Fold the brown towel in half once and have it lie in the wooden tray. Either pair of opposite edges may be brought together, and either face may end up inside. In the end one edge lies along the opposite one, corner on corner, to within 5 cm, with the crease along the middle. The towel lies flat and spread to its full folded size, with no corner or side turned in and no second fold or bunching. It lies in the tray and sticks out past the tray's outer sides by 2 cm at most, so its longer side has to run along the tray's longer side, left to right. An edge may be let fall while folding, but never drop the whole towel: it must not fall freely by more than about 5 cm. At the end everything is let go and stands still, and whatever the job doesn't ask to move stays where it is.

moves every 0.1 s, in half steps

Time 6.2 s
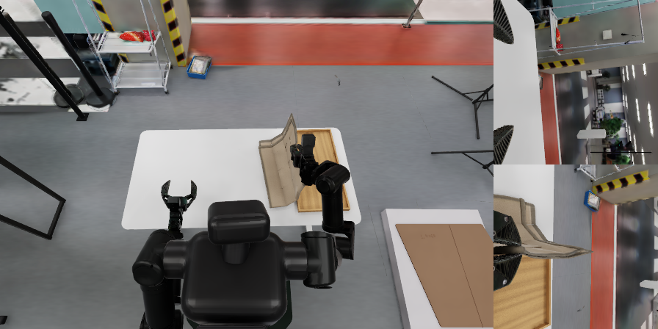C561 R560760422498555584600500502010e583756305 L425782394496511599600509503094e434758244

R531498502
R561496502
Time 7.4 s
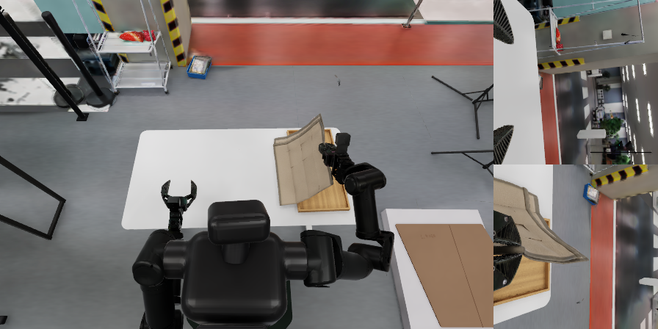C561 R594759423498555584600501502010e606741294 L425782394496511599600509503094e434758244

R557500500
R565500501
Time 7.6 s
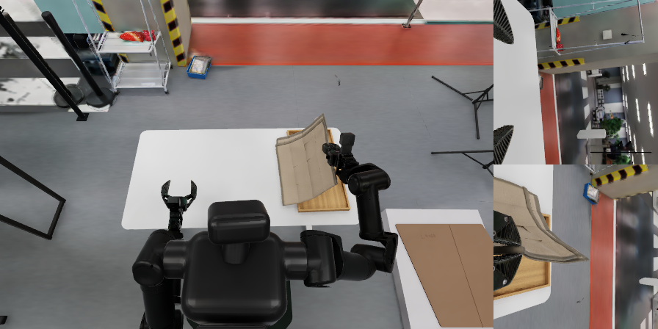C561 R598759423497555584600501503010e608739293 L425782394496511599600509503094e434758244

R585500501
R556500499
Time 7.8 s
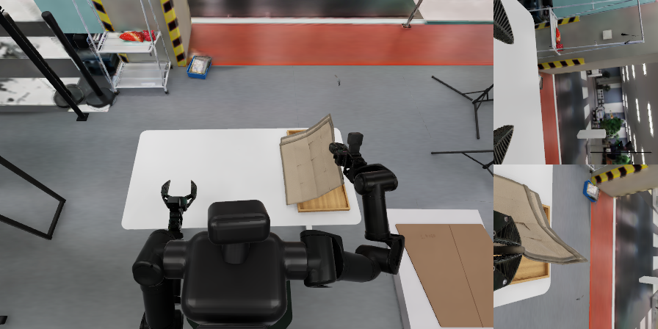C561 R606759423498555584600501502010e610737292 L425782394496511599600509503094e434758244

R556508499
R563512502
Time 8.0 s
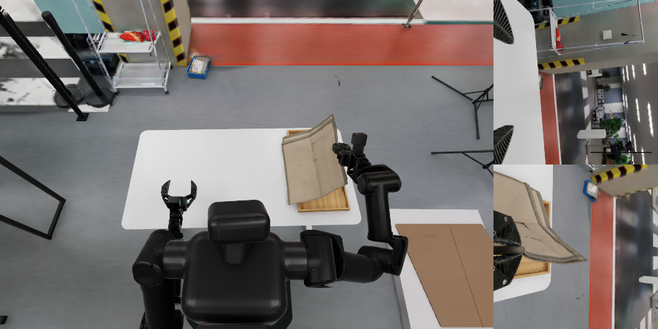C561 R610759424497554584600501503010e611735291 L425782394496511599600509503094e434758244

R575514500
R566524499
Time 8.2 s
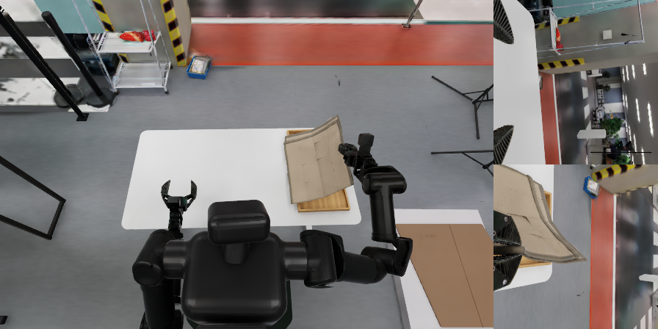C561 R616760424497555584600501502010e613733290 L425782394496511599600509503094e434758244

R566534499
R538550497
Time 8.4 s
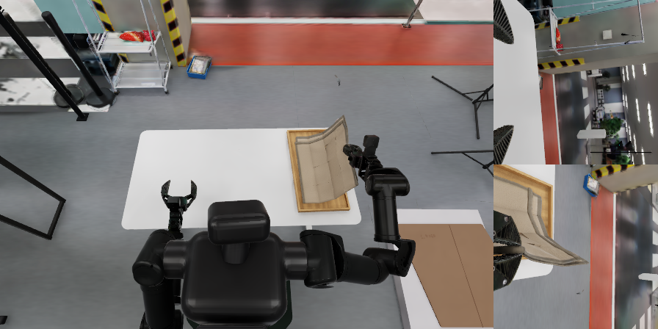C561 R622763424498554584600501502010e614732289 L425782394496511599600509503094e434758244

R508558497497502496492
R463552497499498490492
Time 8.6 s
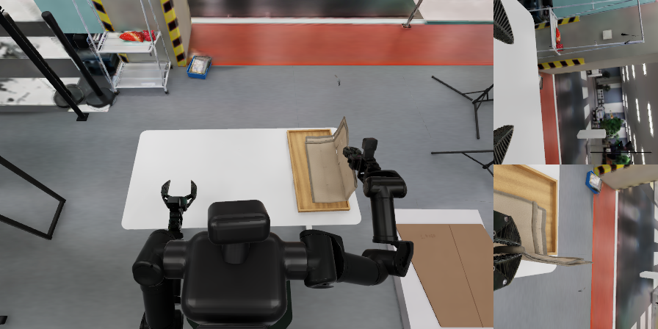C561 R623769424500555584600498501010e613734288 L425782394496511599600509503094e434758244

R439538496500498484492
R433524499502498486492
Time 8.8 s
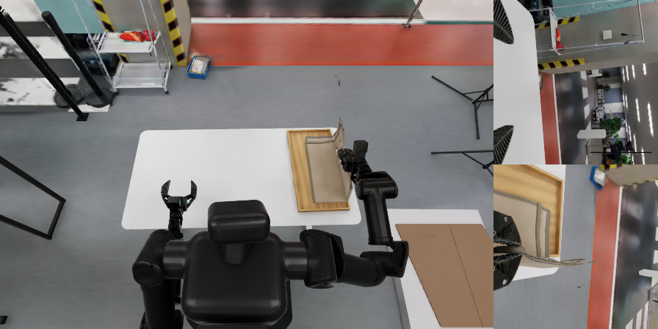C561 R617772424503554584600492501010e611736287 L425782394496511599600509503094e434758244

R433522497500498484492
R431524497499498480492
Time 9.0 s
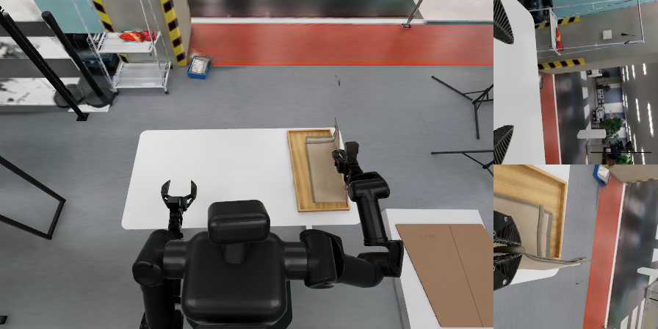C561 R612774423507554584599485501010e609738287 L425782394496511599600509503094e434758244

R421524496501496478492
R423528498501496476492
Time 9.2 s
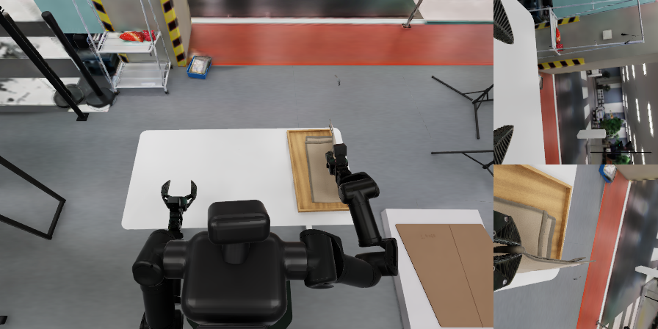C561 R606776423510553584598479501010e608740287 L425782394496511599600509503094e434758244

R423534498501496474492
R431530499501496476492
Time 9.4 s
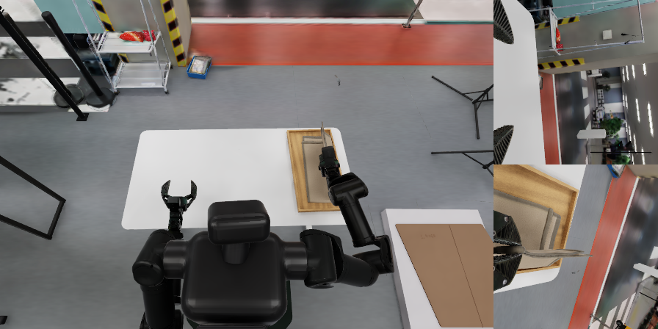C561 R599780423516551584594467502010e606743288 L425782394496511599600509503094e434758244

R433536499501496476492
R437542500501498474492
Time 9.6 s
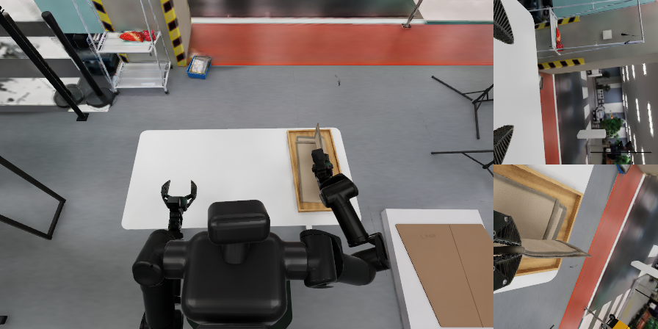C561 R593783423521549585591458502010e604745290 L425782394496511599600509503094e434758244

R439544498499496478492
R445548499501496478492
